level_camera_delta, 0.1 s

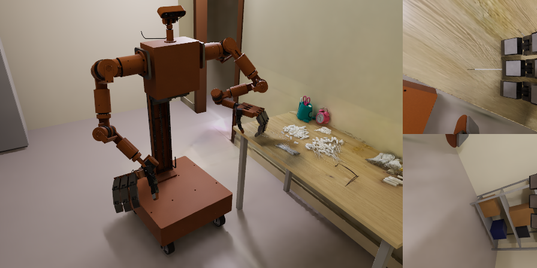R -257 970 1149, 46 80 -39, 70 -6 71, 114, tips -129 -30 147, -226 -162 111, -205 -196 107, -176 -221 95. L 306 958 1825, -23 97 -4, 95 23 23, 69, tips -134 54 133, -161 132 129, -139 160 122, -110 184 116. Base. Camera 987, 0 47 88, 100 0 0

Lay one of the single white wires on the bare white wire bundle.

R500500500500500500500t500500500i501500500m501500501 L491501539500505500499t500501500i500500500m500500499r499501500 B500500499
